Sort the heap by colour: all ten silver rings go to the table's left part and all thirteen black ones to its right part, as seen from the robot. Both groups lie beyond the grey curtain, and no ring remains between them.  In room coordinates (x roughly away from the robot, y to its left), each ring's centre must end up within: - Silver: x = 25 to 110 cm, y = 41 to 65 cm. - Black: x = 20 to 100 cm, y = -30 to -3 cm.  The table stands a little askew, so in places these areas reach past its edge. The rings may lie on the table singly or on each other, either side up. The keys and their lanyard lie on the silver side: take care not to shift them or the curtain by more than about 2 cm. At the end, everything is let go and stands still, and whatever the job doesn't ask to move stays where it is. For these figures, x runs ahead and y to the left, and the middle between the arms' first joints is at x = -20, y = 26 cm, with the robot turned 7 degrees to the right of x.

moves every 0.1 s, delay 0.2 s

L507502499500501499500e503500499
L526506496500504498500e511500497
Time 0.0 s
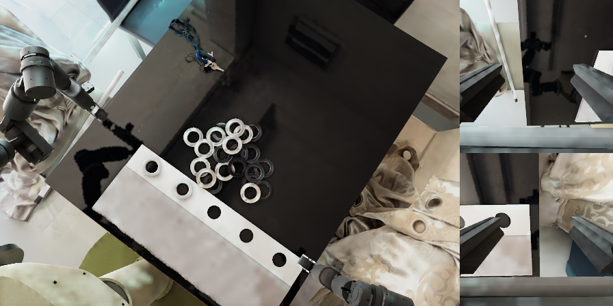C579 R568771218501600499582499443079e564734170 L398775336501600495583496444079e359740314

L551511492500508496500e523499494
L574515486501512493500e532498491
L590516480503515492500e539497487
L600514474506517491500e544494484
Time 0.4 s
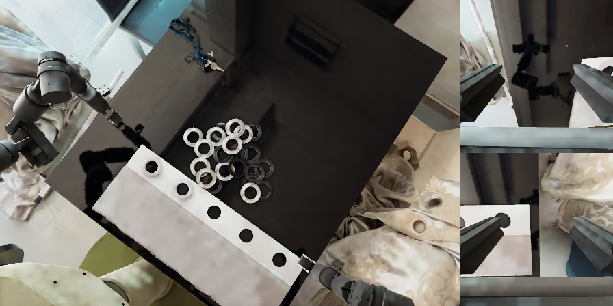C579 R568771218501600500582499443079e564734170 L409777335505600495579493439079e363740313

L605510468508519490500e545491481
L604506464509520490500e545489479
L598500461511519489500e543487478
L588496461511518489500e537487478
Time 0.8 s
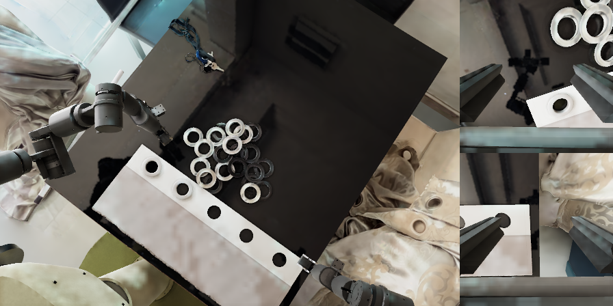C579 R568771218501600500582499443079e564734170 L450783325518598501561490421079e381737307

L573494464510517491500e531487480
L554492472509513493500e524488485
L531494482505507496500e514493491
L511498493502503499500e506497496
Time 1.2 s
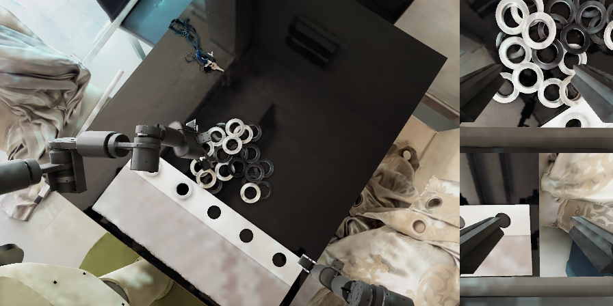C579 R568771218501600500582499443079e564734170 L491781309535593510534497406079e397732298

hold
L499502500
L499502500
hold
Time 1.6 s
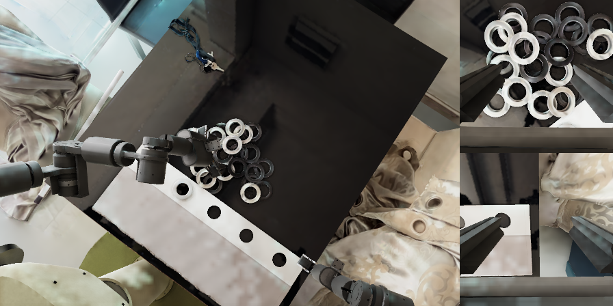C579 R568771218501600500582499443079e564734170 L497780306538592511530499405079e400730295

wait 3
L507506503501496498500e501502496
L524517509503487493500e503507488
L535524511504483490500e505510482
L529518506504488491500e504508484
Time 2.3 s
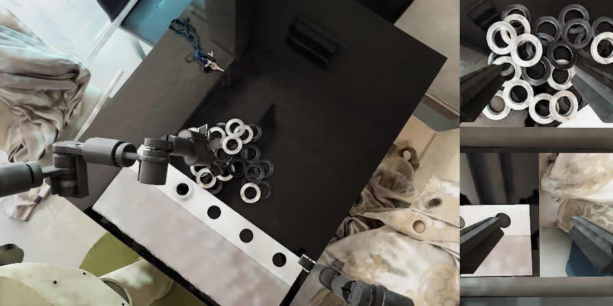C579 R568771218501600500582499443079e564734170 L499782308540590515536500407079e400731295

L512508502502495496500e502504493
L502502501
hold
hold
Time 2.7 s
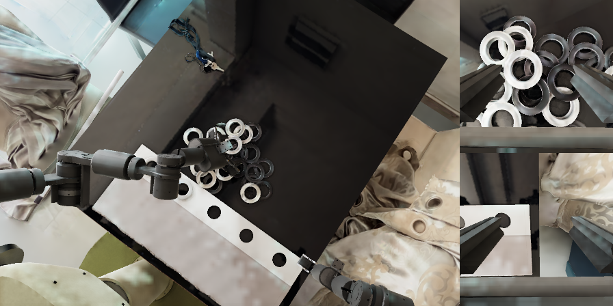C579 R568771218501600500582499443079e564734170 L508789310545586525548500413079e401734290

hold
L502502500500500500460
L503505501500500500460
L503505501500500500460
L503504501500500500480
L503504501
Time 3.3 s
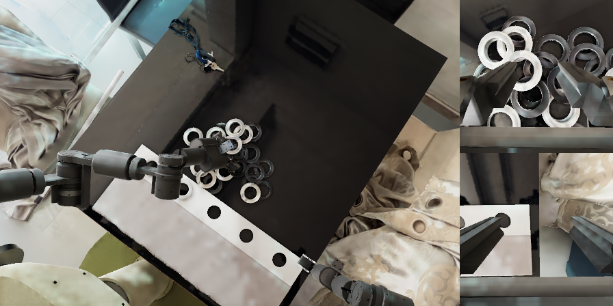C579 R568771218501600500582499443079e564734170 L509790310545586525549500413041e402733289

L503503501500500500505
L502503501e500496505
L502503500e500496505
L502502500
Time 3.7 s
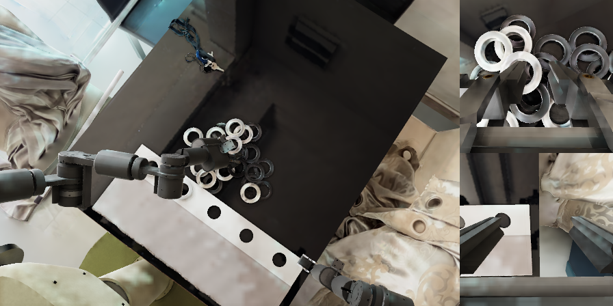C579 R568771218501600500582499443079e564734170 L510791311545586525549500413028e402733289

L502502501
hold
L500501500
L500502500
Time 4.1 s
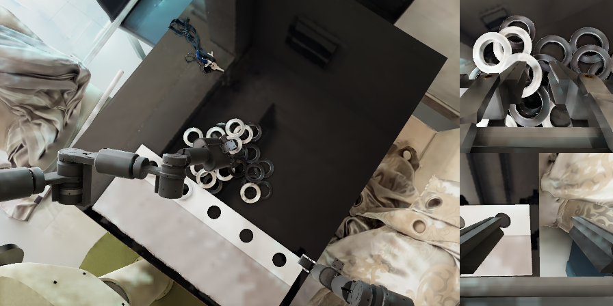C579 R568771218501600500582499443079e564734170 L511792311545586525548500413028e403732290

L500503500
L500503500
L500502500
L500502500
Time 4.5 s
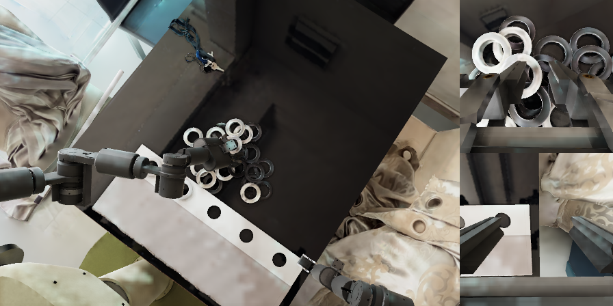C579 R568771218501600500582499443079e564734170 L511792311545586525548500413028e403732290

L500502500
L500503500
L500503500
L500502500
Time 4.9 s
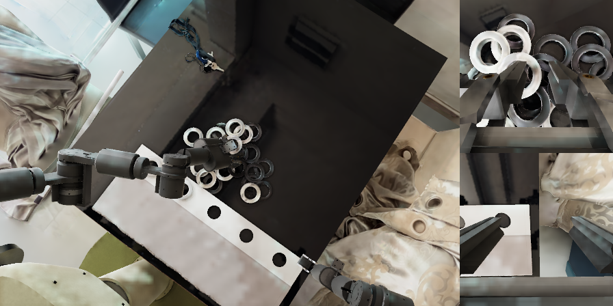C579 R568771218501600500582499443079e564734170 L511793311545586525548500412028e403732290

hold
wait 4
L500500500500500500495
L500500500500501500495
L500500500500501500495
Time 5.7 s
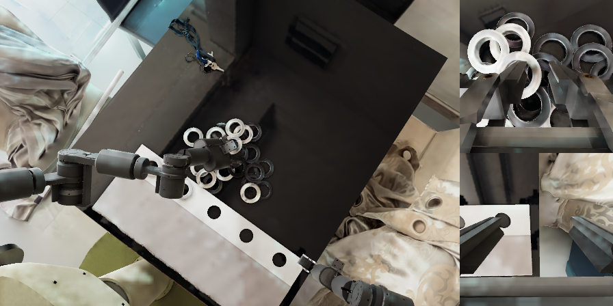C579 R568771218501600500582499443079e564734170 L511794311545586525548500412028e402732290

L500501500500500500495
L500500499500500500495
L500500500500500500495
L500500500500500500495
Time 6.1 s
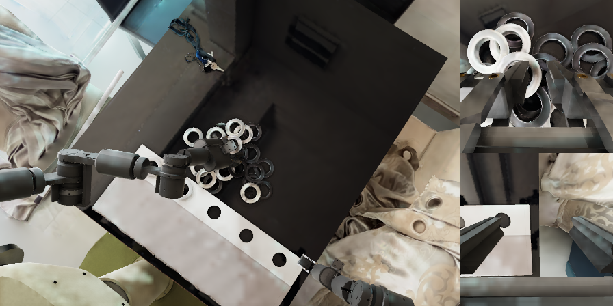C579 R568771218501600500582499443079e564734170 L511794311545586525548500412023e402732290

L500500500500500500495
L500500500500500500495
L500500500500500500495
L500500500500500500495
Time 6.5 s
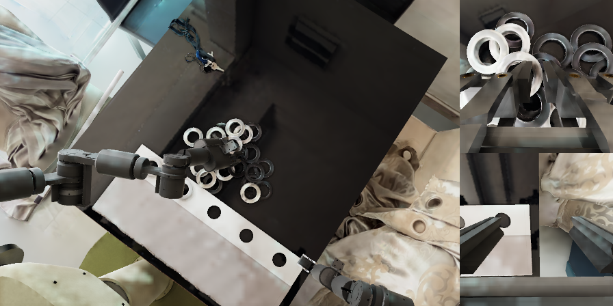C579 R568771218501600500582499443079e564734170 L511794311545586525548500412014e402732290

L500500500500500500495
L500494500500500500495
L500488500500500500495
L500486500500500500508
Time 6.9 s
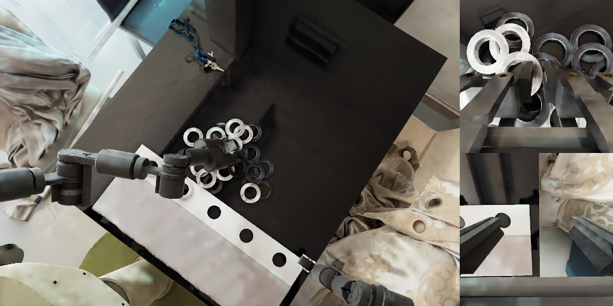C579 R568771218501600500582499443079e564734170 L511794311545586525548500412012e402732290

L500486500
L500486500
L500487500
L500492500
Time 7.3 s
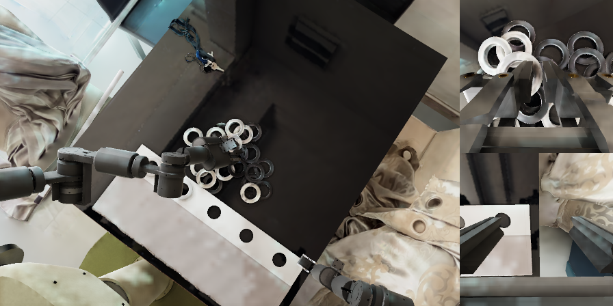C579 R568771218501600500582499443079e564734170 L511789311545586525548500412012e403731291

L500498500
hold
hold
L490504519499495501500e496501505
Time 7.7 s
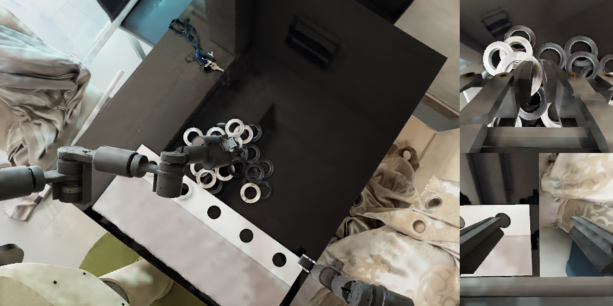C579 R568771218501600500582499443079e564734170 L511786311545586525548500412013e403730292

L460513567497481503500e483505518
L420520618496466505500e468508532
L387519643496456505500e457508539
L427509585498473503500e473504524
L423504574498475502500e472502521
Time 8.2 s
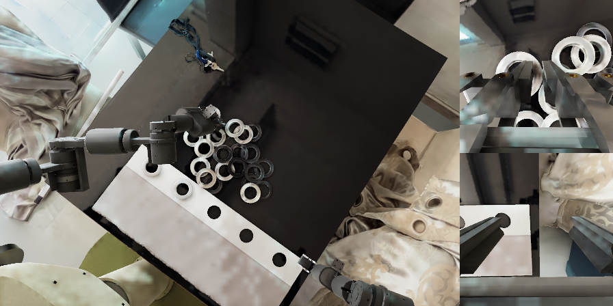C579 R568771218501600500582499443079e564734170 L487792345531589534576498435013e395732300

L402501584497468501500e466501524
L414499568499474502500e471500520
L467499524500490500500e488500508
L495500504
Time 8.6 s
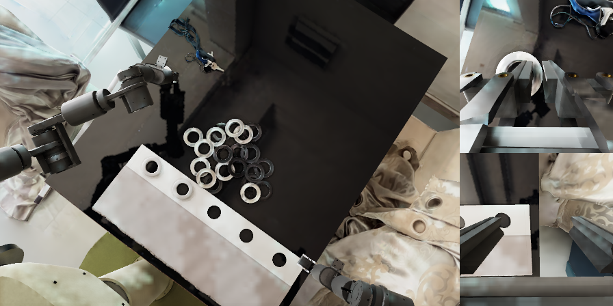C579 R568771218501600500582499443079e564734170 L449794380511591540596500473013e382733310

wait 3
R498501505501499500500e499500502
R494503518502496500500e498499507
R487505536504493501500e495496513
R479507553507490501500e493494519
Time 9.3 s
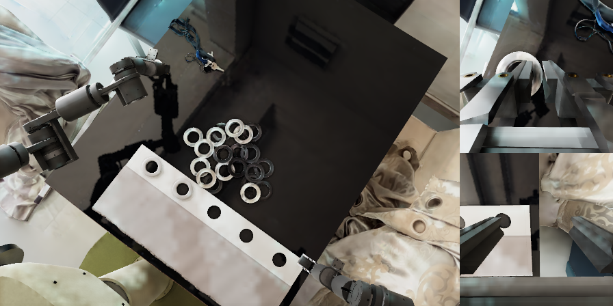C579 R568771218501600500582499443079e564734170 L445793383510591541597500478013e379733311

R471509565509488501500e491493523
R463509573509486501500e489490527
R456509576509485500500e488487530
R451509576510485498500e487485530
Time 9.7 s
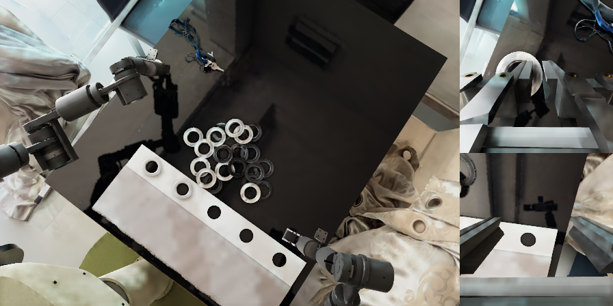C579 R557775242499599510590506457079e560731179 L445793383510591541597500478013e379733311

R449509572510486497500e486484529
R451509566510486497500e486482527
R455509559510487496500e487481525
R461508552509489495500e487481523
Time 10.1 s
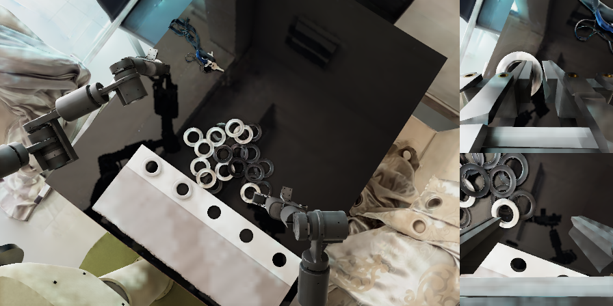C579 R539779270498598522597508476079e555726190 L445793383510591541597500478013e379733311

R469506544508491495500e488482520
R477504535507493495500e490484516
R484503525505495496500e492488512
R491501515503497498500e495493507
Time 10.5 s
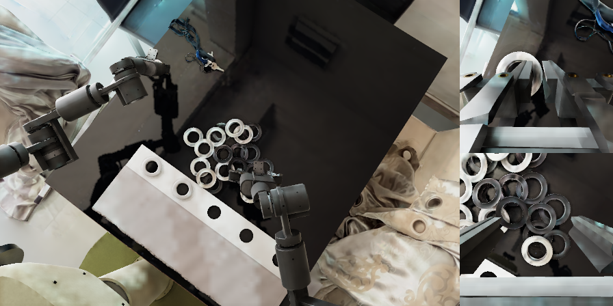C579 R522783293500594535600503494078e549718200 L445793383510591541597500478013e379733311

R497500506e498497503
hold
hold
hold
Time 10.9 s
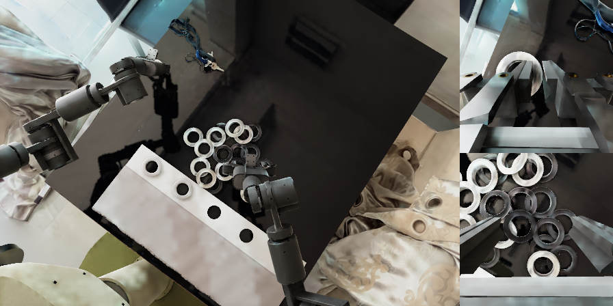C579 R519784298501592539600500497078e548715202 L445793383510591541597500478013e379733311

hold
R500500500500499500500e500500500
R499502501499496499500e499500501
R499504502498492499500e497500503
R499505502498489500500e496501502
R499507502498487500500e496501502
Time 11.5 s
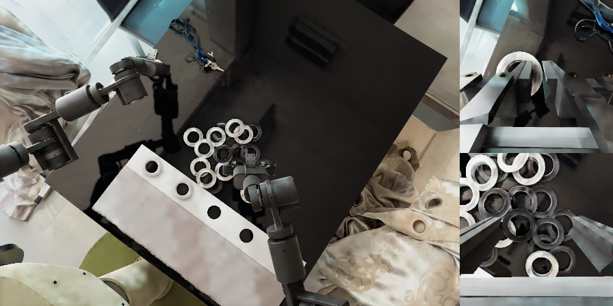C579 R519784298500593537600499502078e547715203 L445793383510591541597500478013e379733311

R498508503498486500500e495500504
R497508503498485500500e494500504
R497507502499485500500e494500504
R496507502499486501500e495500503
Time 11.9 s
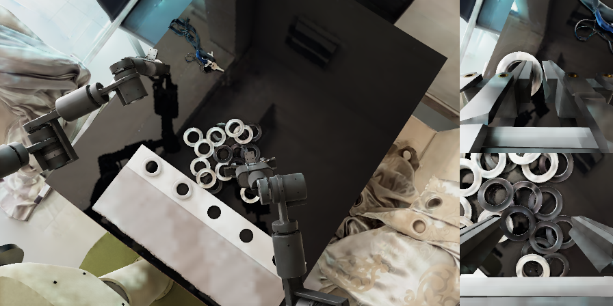C579 R518787300493594534597498523078e545715204 L445793383510591541597500478013e379733311

R497506502499489501500e495500504
R497504501500492501500e496500502
R498502501500495501500e499500501
Re499500501
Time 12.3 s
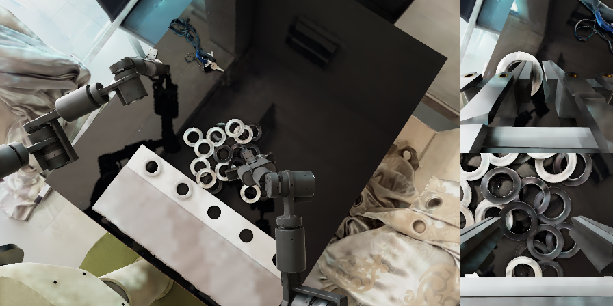C579 R517790300487594531591499541078e543715205 L445793383510591541597500478013e379733311

hold
hold
hold
hold
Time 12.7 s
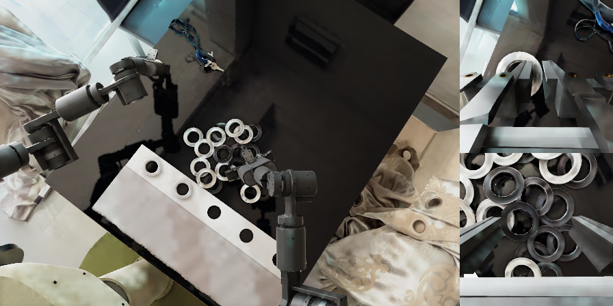C579 R517790301485594530590501544078e543715206 L445793383510591541597500478013e379733311

R499503500500499500460 L500501500
R499506501500500500460 L500502500
R499506503500500500461
R499505503500500500480 L500502500
R499505502
R499504502 L500502500
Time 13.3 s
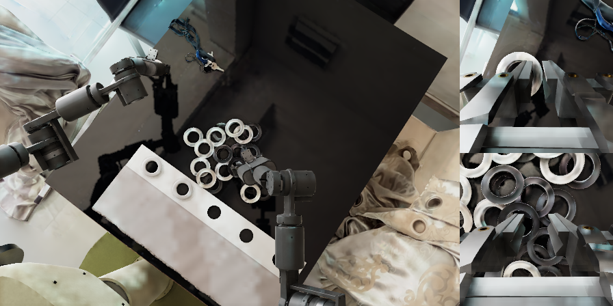C579 R516792301485594530590500544028e542715206 L445794383510591541597499478013e379733311

R499504501
R499503501
R499503501 L500501500
R500503501
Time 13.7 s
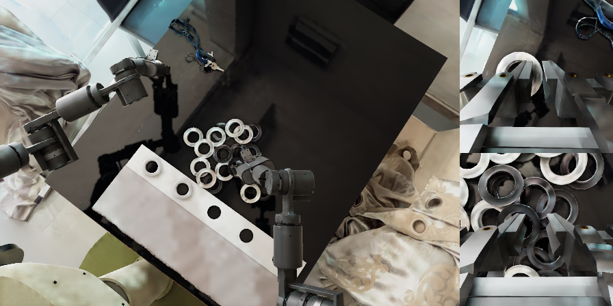C579 R516794302485594530590501544027e541716206 L445794383510591541597499477013e379733311

R500503501 L500501500
R500502501 L500502500
R500502501 L500502500
R500502500 L500502500
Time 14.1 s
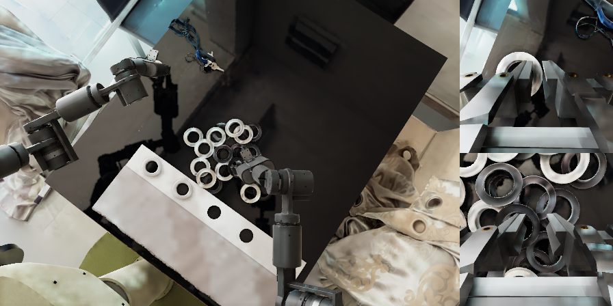C579 R516795302485594530590501544027e540716207 L445795383510591541597499477013e379733311

R500503500
R500503500 L500502500
R500502500
R500502500 L500502500
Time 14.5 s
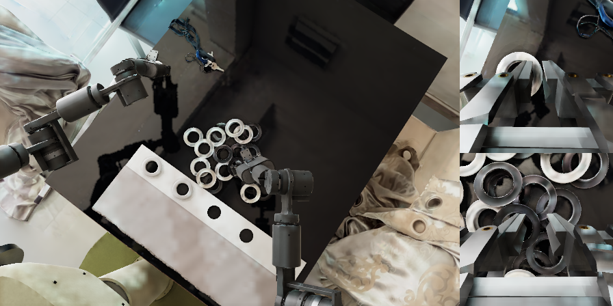C579 R516796302485594530590501544027e540716207 L445795383510591541597499478013e379734311

R500502501 L500502500
R500503501 L500502500
R500503500
hold
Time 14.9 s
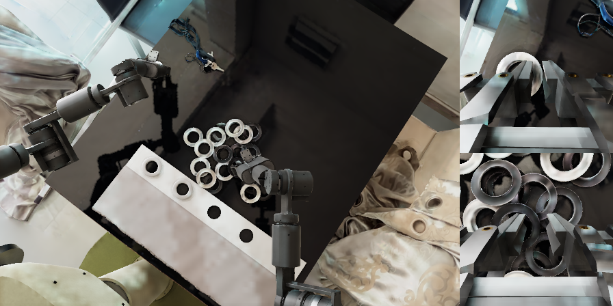C579 R516797302485594530590501544027e540717207 L445796383510591541597499477013e379734311

hold
hold
hold
R500500500500500500495 L500501500500500500518
R500500500500500500495 L500501500500500500518
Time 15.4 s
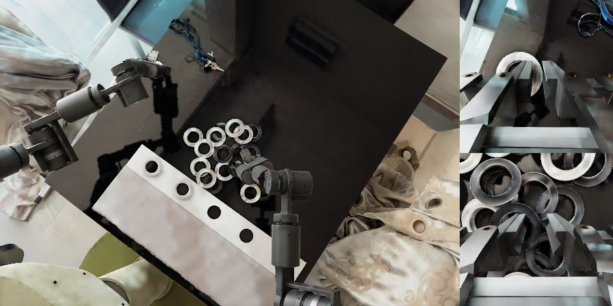C579 R515798302484594530590501544027e539717207 L445796383510591541597499477013e379734311

R500500500500500500495 L500500500500500500514
R500499500500500500495
R500500500500500500495
R500500500500500500495
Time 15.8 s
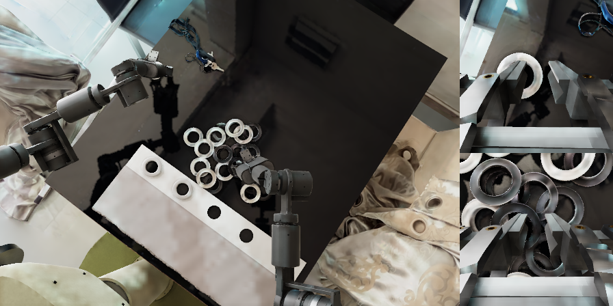C579 R515798302484594530590501544023e539717207 L445796383510591541597499478029e379734311

R500500500500500500495
R500500500500500500495
R500500500500500500495
R500500500500500500495
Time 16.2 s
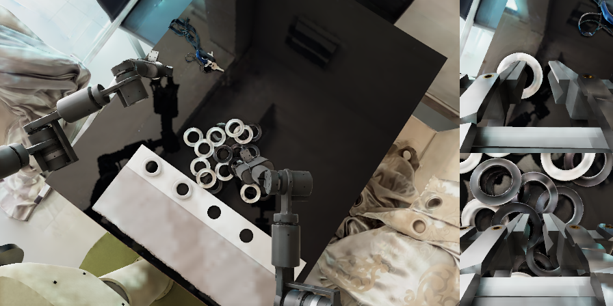C579 R515798302484594530590501544016e539717207 L445796383510591541597499478029e379734311

R500500500500500500495
R500500500500500500495
R500500500500500500495
R500500500500500500495
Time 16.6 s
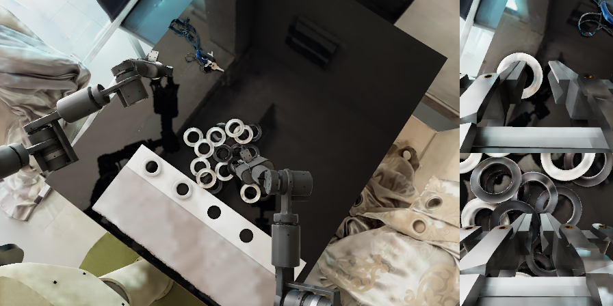C579 R515798302484594530590501544010e539717207 L445796383510591541597499478029e379734311

R500494500500500500495 L499494500
R500488500500500500508 L500488500
R500486500 L500486500
R499485500 L500486501
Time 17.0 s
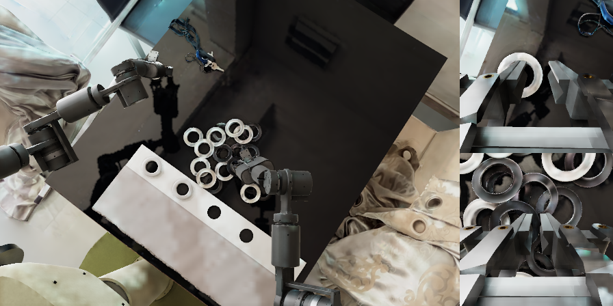C579 R515796302484594530590501545010e540717207 L445795383510591541597499478029e379734311

R500490500 L500491500
R500497500 L500496500
hold
hold
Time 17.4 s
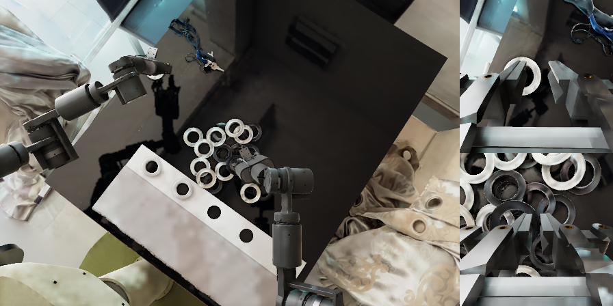C579 R515792303485594530589500545010e541715207 L445790383510591541597499478029e379732312

hold
R510501497500504500500e504504496
R535503490499514502500e514515485
R571506478499525503500e523526472
R602508464499534501500e529532460
R617508452498537499500e528530456
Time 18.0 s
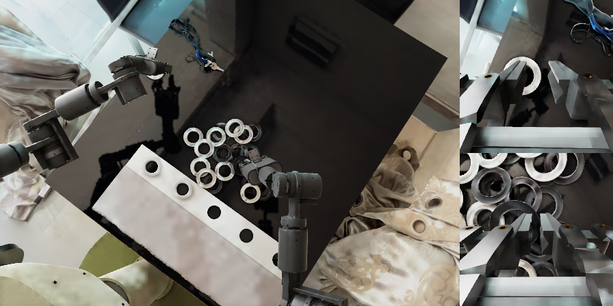C579 R525791300487594532595503531010e544719203 L445790383510591541597499477029e379732312

R607505449498533497500e522523461
R572503461499523497500e514514473
R530502482500509498500e506506488
R505501496
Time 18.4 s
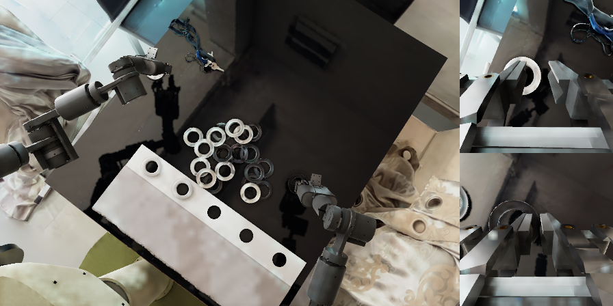C579 R569793283505594533598501482010e555729188 L445790383510591541597499477029e379732312

R500500500
hold
hold
L513502484499507501500e503502496
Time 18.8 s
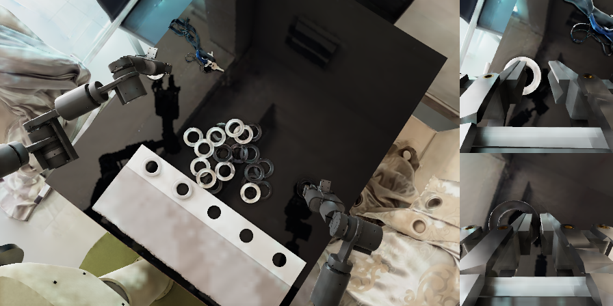C579 R573794280508594533597500478010e556731185 L445790383510591541597499477029e380732311

L544506440498525503500e510509487
L573508384497545505500e518516475
L579506340496558504500e522519466
L544502399497535502500e513512478
L530499397497534501500e513510477
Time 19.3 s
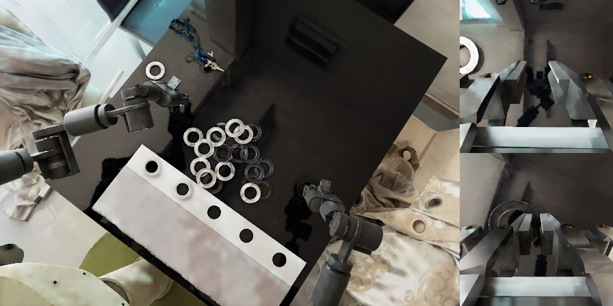C579 R573794280508594533597500478010e556731185 L467792349523593530576503435029e384736305

L529493372498545500500e514512472
L520493393497535499500e512509477
L504497460499513500500e505503491
L500499493
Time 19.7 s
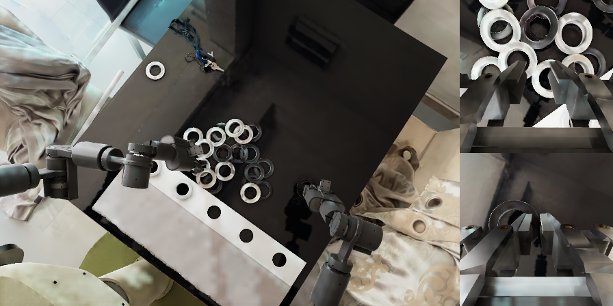C579 R573794280508594533597500478010e556731185 L482790300534594510526500404029e391741295

hold
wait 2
L502503500500501500500
R500501500 L503505501500502500500
R500502500 L503505501500503500500
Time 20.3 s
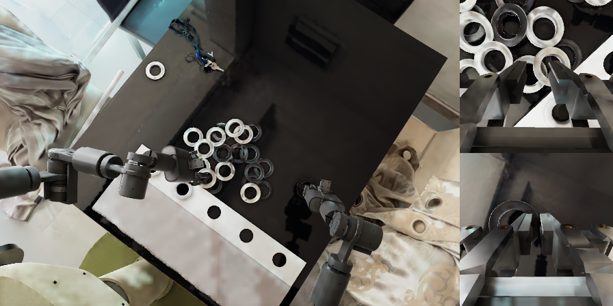C579 R573794280508594533597500478010e556731185 L483790294534594507519500402029e391742293

R500502500 L503504501
L503504501499502500500
R500501500 L502504500
R499502500 L502503500500502500500
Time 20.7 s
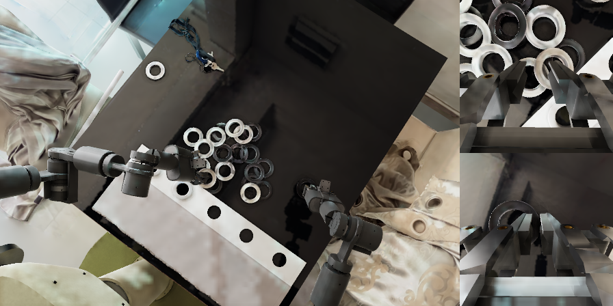C579 R573794280507594533597500478010e556731185 L484792295534594506516500401029e391741293

L502503500
R500501500 L502503501500501500500
L502502500500502500500
hold
